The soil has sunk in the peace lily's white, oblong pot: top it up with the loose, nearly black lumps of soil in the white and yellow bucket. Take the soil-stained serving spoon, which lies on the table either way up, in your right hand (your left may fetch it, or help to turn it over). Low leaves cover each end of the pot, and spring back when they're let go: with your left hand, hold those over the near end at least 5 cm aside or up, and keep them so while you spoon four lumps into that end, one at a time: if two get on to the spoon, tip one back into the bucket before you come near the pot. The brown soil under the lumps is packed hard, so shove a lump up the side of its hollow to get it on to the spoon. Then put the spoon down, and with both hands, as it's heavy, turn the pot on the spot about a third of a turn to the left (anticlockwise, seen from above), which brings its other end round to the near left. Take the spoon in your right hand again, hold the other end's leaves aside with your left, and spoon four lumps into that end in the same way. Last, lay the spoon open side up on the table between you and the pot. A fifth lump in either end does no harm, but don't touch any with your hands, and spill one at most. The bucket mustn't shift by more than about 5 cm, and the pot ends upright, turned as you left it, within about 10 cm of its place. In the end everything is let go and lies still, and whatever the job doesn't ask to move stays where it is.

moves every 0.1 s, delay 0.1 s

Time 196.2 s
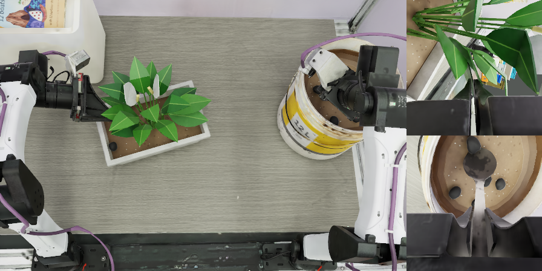C572 R589690342505585552562456565015 L455708337593536510537407495000

R495499505500505497490
R495499504500504498490
R497499503500504498490
R497499503500504498490
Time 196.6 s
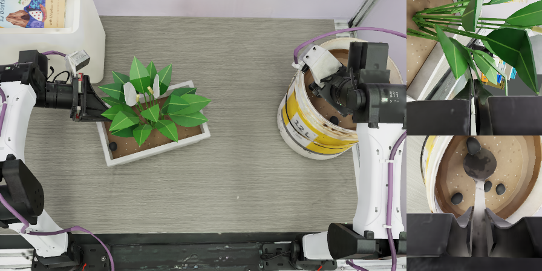C572 R586690344505585553562456565015 L455708337593536510537407495000

R497499503500503497490
R497499503500503497490
R498499502499503497490
R500499501499503498490
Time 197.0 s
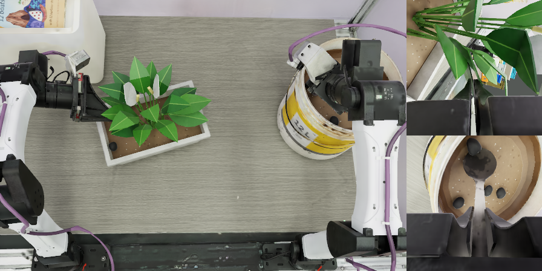C572 R584690345505585553562456565015 L455708337593536510537407495000

R503499499499503498490
R505499497499504497490
R505499496499503497490
R505499496499503497490
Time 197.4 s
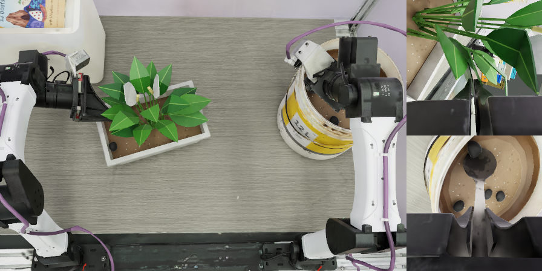C572 R583690346505585553562456565015 L455708337593536510537407495000

R505500496499503497490
R504500496499502498490
R502500496
R501500497
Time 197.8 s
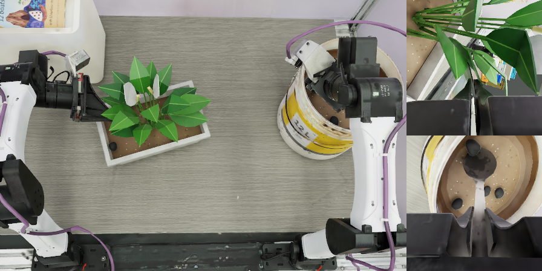C572 R584690346508585553563455563015 L455708337593536510537407495000

hold
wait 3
R501499499504497504490
R502497500508493508490
R506498498511492510490
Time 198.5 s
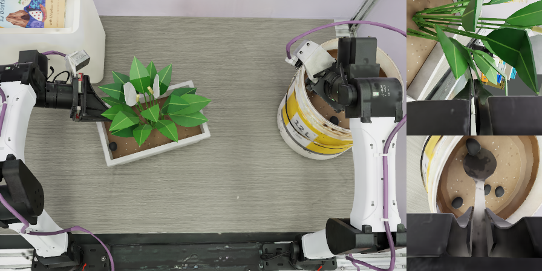C572 R584690346508585553563455563015 L455708337593536510537407495000

R507498497512490512490
R506499500513490511490
R504499504514489510490
R503501507515488510490
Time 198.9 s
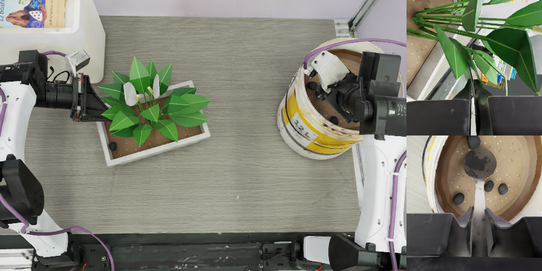C572 R588691342499582558565457562015 L455708337593536510537407495000

R504502507516488511490
R504503507515488511490
R503504507515488510490
R503506507514489509490
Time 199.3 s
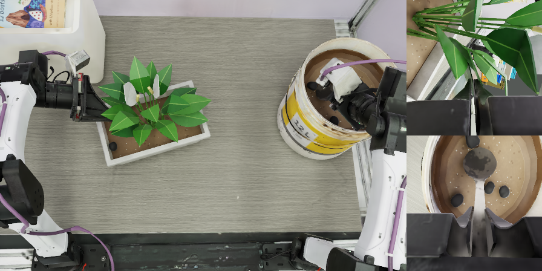C572 R592694340488575565567457561015 L455708337593536510537407495000

R503508506513490508490
R499506505510492507490
R495505506507494506490
R491504507505495504490
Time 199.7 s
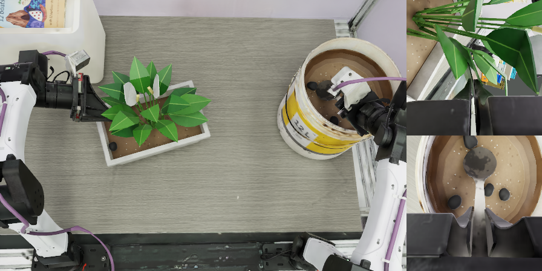C572 R594696340481568571568457560015 L455708337593536510537407495000

R490504507504495504490
R488505505504496505490
R486505505504496505490
R484505504503496506490
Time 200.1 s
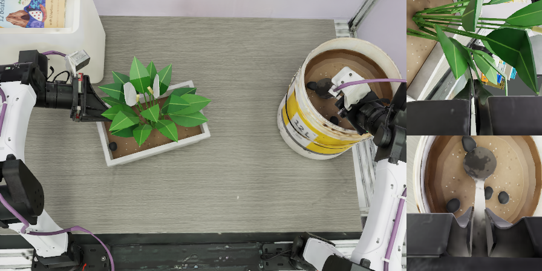C572 R594696341480566572568457559015 L455708337593536510537407495000

R484505504502496506490
R484504504502497505490
R483503504502497505490
R483502503501497505490
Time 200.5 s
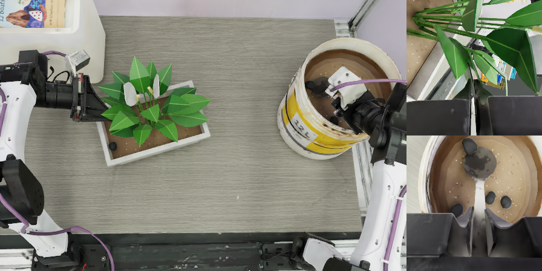C572 R590697342477565572568457559015 L455708337593536510537407495000

R485500503501498506490
R487499502501498507490
R487498502501498508490
R485497502502498509490
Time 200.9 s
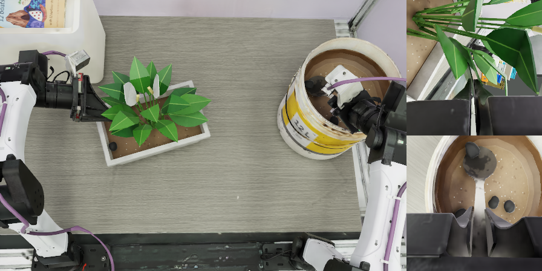C572 R589697343477565573570459559015 L455708337593536510537407495000

R484495503502497511490
R485495503502497515490
R487495502503496519490
R491495502503497522490
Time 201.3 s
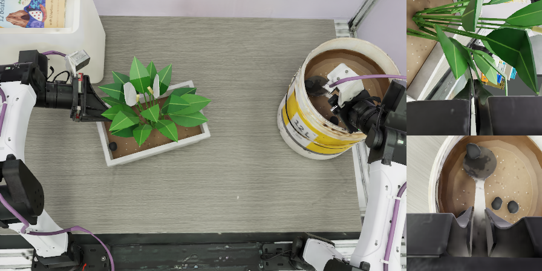C572 R588697342475564573573464557015 L455708337593536510537407495000

R494496502503497523490
R495499502502498523490
R495500502502498523490
R495500502501498525490
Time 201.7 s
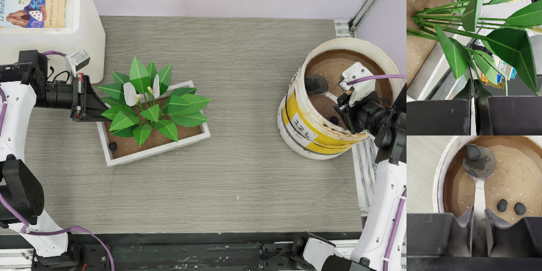C572 R588696342466558574580476556015 L455708337593536510537407495000

R496501502501499526490
R498501503501499527490
R498500502501498527490
R499498502503497526490
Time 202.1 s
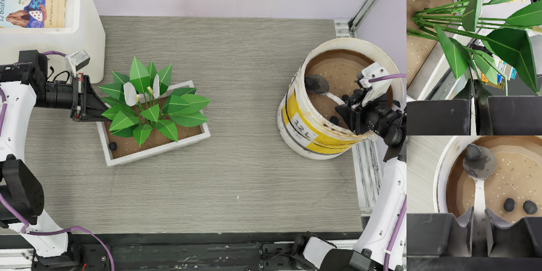C572 R589697341458552574585494552015 L455708337593536510537407495000

R500496501504496524490
R500495500506496517490
R500493500507495512490
R501493500508495508490
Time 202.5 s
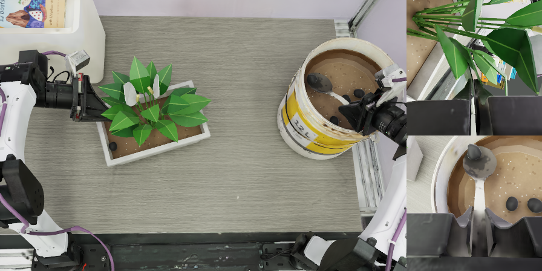C572 R592697341451544575586509550015 L455708337593536510537407495000

R502493500509495506490
R505494500509495504490
R503495500508495503490
R501497501507495503490
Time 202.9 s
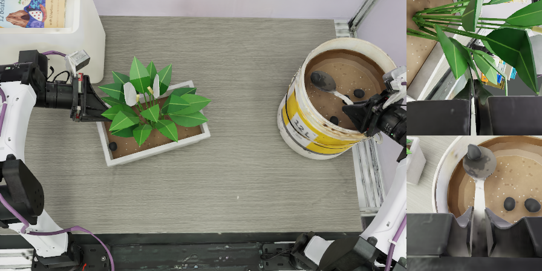C572 R594695341450540577586510550015 L455708337593536510537407495000

R499497501506495503490
R498498501506495503490
R498498501505495503490
R498498501505495503490
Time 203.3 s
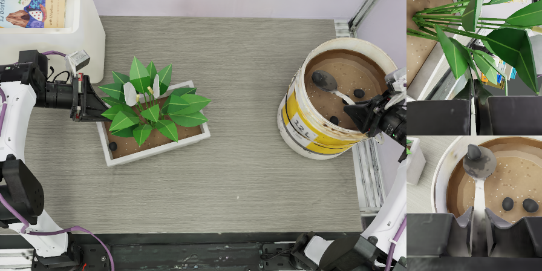C572 R594695341450539577585509551015 L455708337593536510537407495000

R498499501504496502490
R497499501504497502490
R497499500503498501490
R498499500
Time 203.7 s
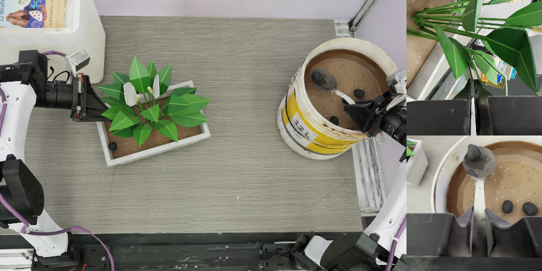C572 R594695341446535577584509554015 L455708337593536510537407495000

R499497499
R500497499
R500498499
hold
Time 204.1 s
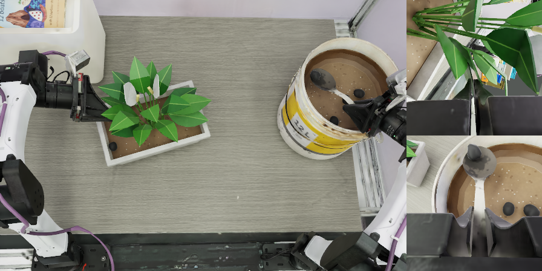C572 R593695341445534577583509555015 L455708337593536510537407495000

R496480488503503499490
R492461477507505498490
R480463469508507498490
R468472466506508500490
R462490470502507503490
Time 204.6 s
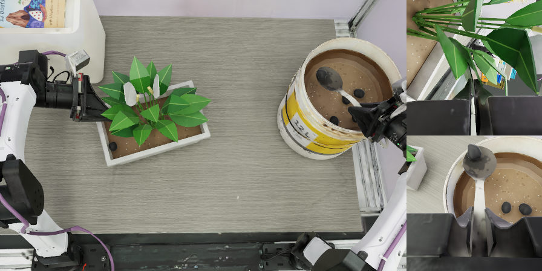C572 R591686335451530582586501551015 L455708337593536510537407495000

R463504478498508504490
R468512484496511504490
R472517487496513503490
R475518487497517503490
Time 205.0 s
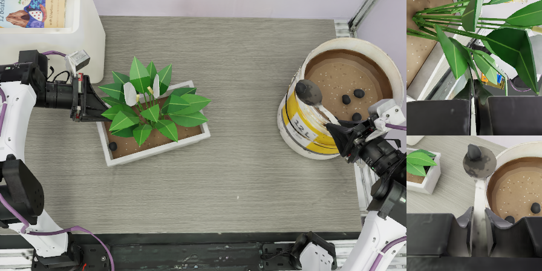C572 R575686324452527584587501550015 L455708337593536510537407495000

R477517489498520502490
R484515493498521502490
R486514496499523503490
R488513498500526503490
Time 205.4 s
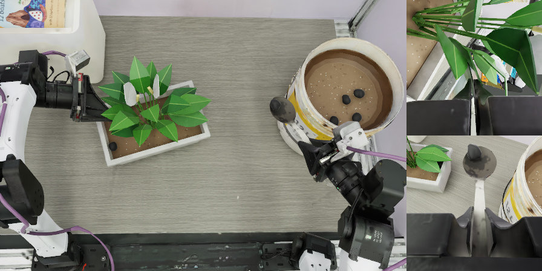C572 R562691317455527585589501546015 L455708337593536510537407495000

R491514501500526503490
R492510500501526504490
R496505502503527505490
R493503501504526506490
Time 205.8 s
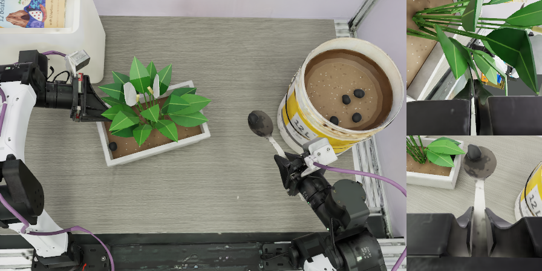C572 R550697311458529586590502543015 L455708337593536510537407495000

R497500503505524506490
R497498503505523506490
R493499501505521507490
R484502497503517507490
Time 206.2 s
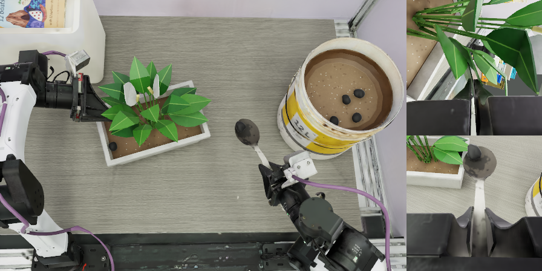C572 R542700306463527589592503538015 L455708337593536510537407495000

R485503497503514506490
R487503497502515506490
R485503494503515506490
R478505488502512506490
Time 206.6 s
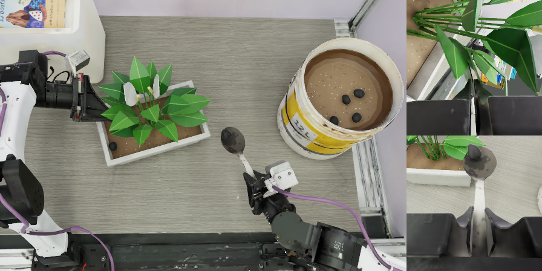C572 R533704301462528588592504538015 L455708337593536510537407495000

R482504491503511505490
R484503491503513505490
R484501489504513505490
R478500484504512505490
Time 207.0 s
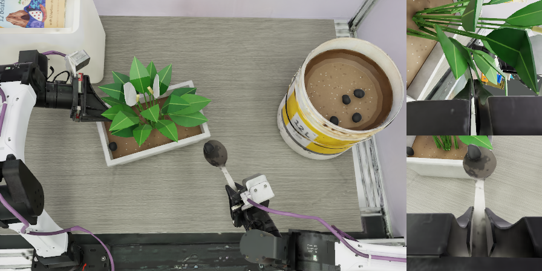C572 R524709295462531587592503539015 L455708337593536510537407495000

R484495489505512505490
R483495490505512504490
R482496490506512503490
R476493487506511503490
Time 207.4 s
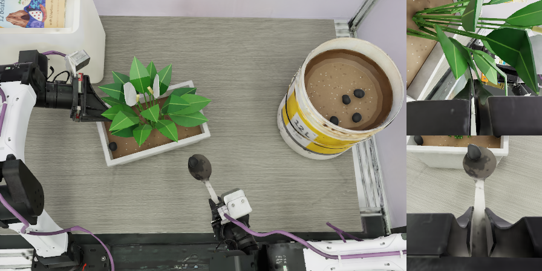C572 R514714288463534587592503538015 L455708337593536510537407495000

R480493490507510502490
R479494494507509502490
R477491496508509502490
R469490495509508501490
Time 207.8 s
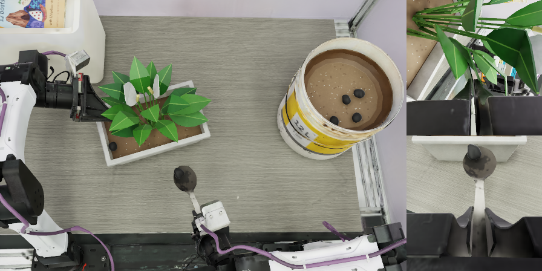C572 R505717282467538586594503535015 L455708337593536510537407495000

R473489496509507500490
R472490500509506500490
R471488504509506500490
R463487505508506499490
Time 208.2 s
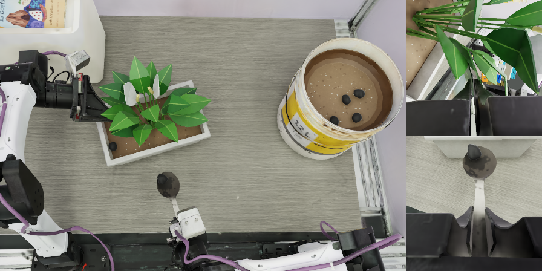C572 R494719279469540586595503532015 L455708337593536510537407495000

R468489507508506499490
R469491511506505498490
R470492516505506497490
R464491518503505496490
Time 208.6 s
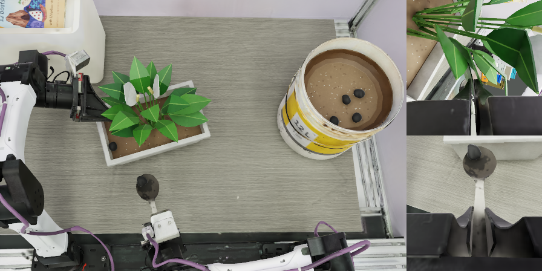C572 R480718279471541587595503530015 L455708337593536510537407495000

R469493515504504495490
R474496520502503493490
R476497526501503492490
R472495534499504491490
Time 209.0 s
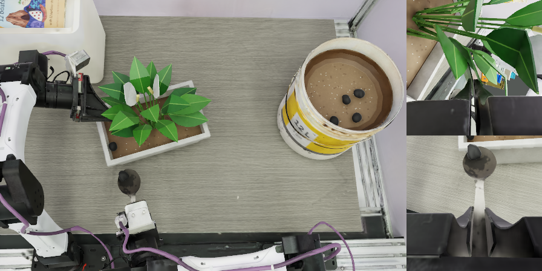C572 R469718282473545585596504528015 L455708337593536510537407495000

R478497531500504492490
R489501534499502487490
R500505537497500482490
R503503542496499480490
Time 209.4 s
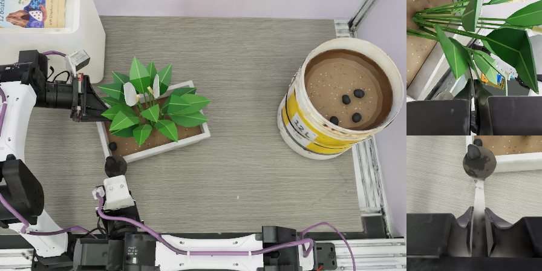C572 R460718291477552583597502526015 L455708337593536510537407495000

R508505544495498477490
R515509540495497475490
R517510527497496476490
R516509521498496479490
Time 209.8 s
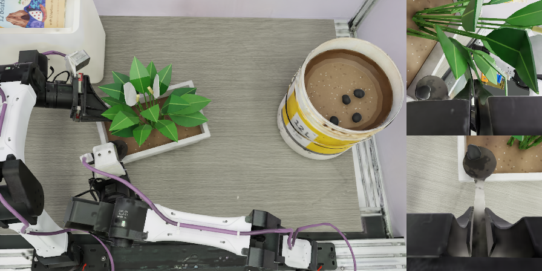C572 R460719304484562577596491527015 L455708337593536510537407495000

R513506517500497483490
R510503517501499487490
R509502517502500489490
R510502518503501490490
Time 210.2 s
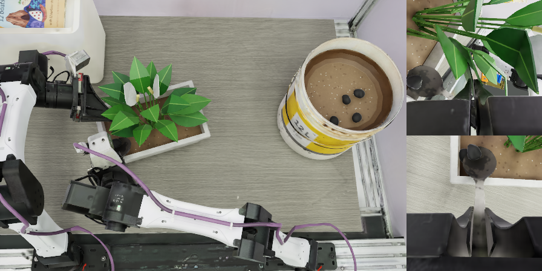C572 R461721308487568572593483533015 L455708337593536510537407495000

R510502516504501490490
R509501512506492481490
R508499508508483472490
R508499507510474464490
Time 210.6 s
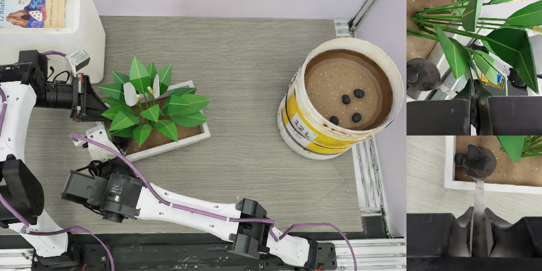C572 R461722311489569571590477537015 L455708337593536510537407495000

R511500506511470458490
R512497505511472460490
R510493503510475464490
R509495501511467456490
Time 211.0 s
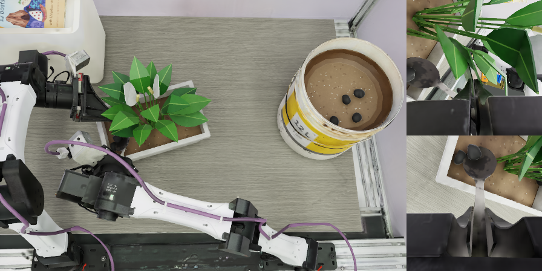C572 R461721313489569571568452556015 L455708337593536510537407495000

R509497500513459447490
R509496500513461449490
R507495500512467456490
R506497501510479469490
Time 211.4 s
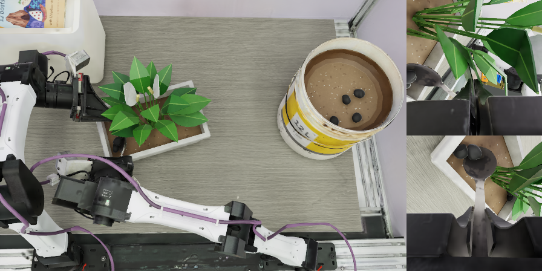C572 R461719313488569571524432570015 L455708337593536510537407495000

R507499502509488479490
R507500502508495486490
R506500501508498490490
R504495501508500494490
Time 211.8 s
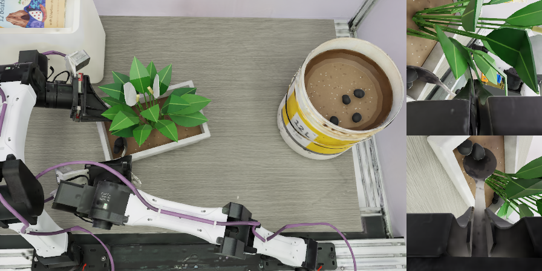C572 R462720314489570571501429570015 L455708337593536510537407495000

R504495501508501495490
R504495502507501495490
R505496503507502496490
R505496505506502497490
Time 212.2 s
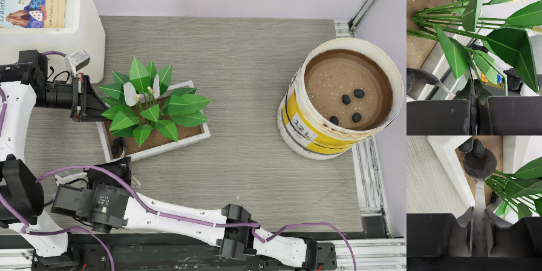C572 R462719313490569572498427569015 L455708337593536510537407495000

R504495505505502498490
R503496504503502499490
R502498502
hold
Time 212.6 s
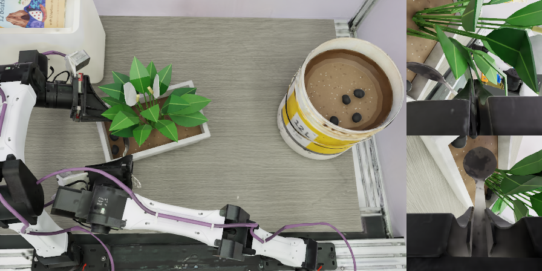C572 R463719314493565575496424565015 L455708337593536510537407495000

hold
hold
hold
hold
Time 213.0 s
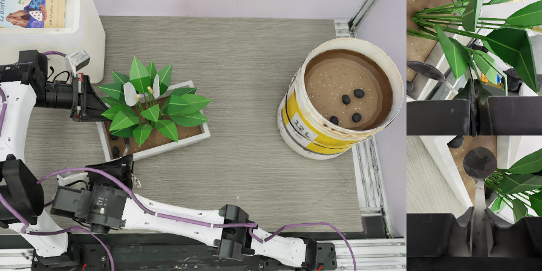C572 R463718314494565576496424565015 L455708337593536510537407495000

hold
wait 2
R497494497506501506490
R494487494512501512490
R500485482519501516490
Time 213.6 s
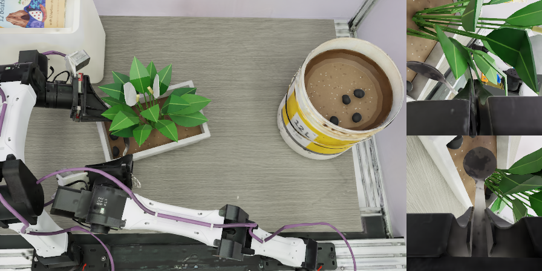C572 R463720314494564577496423564015 L455708337593536510537407495000

R505472471524500522490
R506462461520500525490
R504460454513499523490
R502466450507498520490
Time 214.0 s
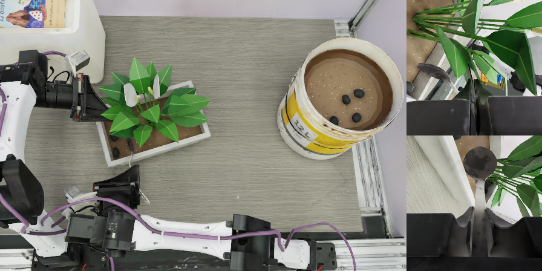C572 R466719306489549587501413549015 L455708337593536510537407495000

R505478465505500514490
R518483472502502511490
R528482474500502510490
R535479469499501510490
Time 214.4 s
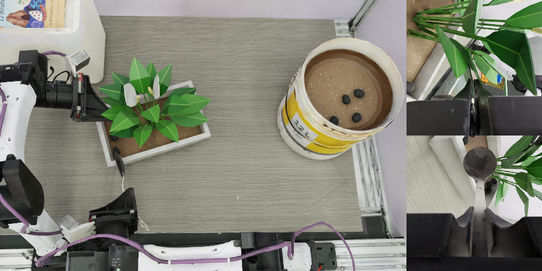C572 R465716292480544587511412547015 L455708337593536510537407495000

R543476470499500510490
R547476475499500510490
R552481483499501509490
R540485492500502507490
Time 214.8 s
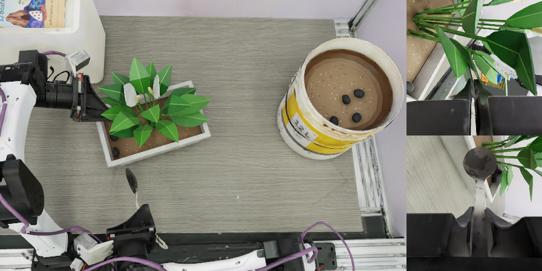C572 R476713283475545586516415550015 L455708337593536510537407495000

R540487495500501506490
R542489496500501505490
R550490496500500504490
R539488497500500505490
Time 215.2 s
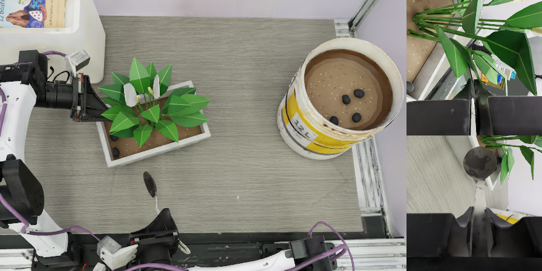C572 R489710280474546585519416551015 L455708337593536510537407495000

R540485502499500506490
R542486506499500505490
R549488509499499503490
R538489506
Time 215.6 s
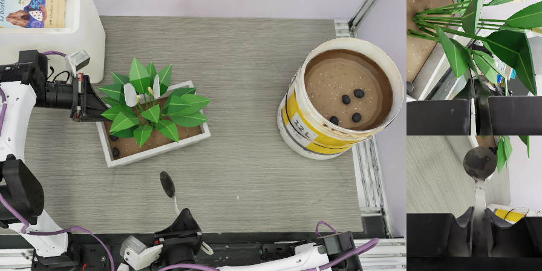C572 R498707281472546584523418552015 L455708337593536510537407495000

R535487510498499502490
R534488514498499501490
R540490519498498499490
R542486525497498500490
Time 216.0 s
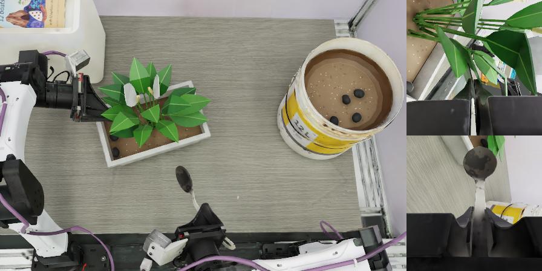C572 R510701284469545584527419553015 L455708337593536510537407495000

R540484527496498501490
R535485527495497501490
R520494517496496500490
R519496515496495500490
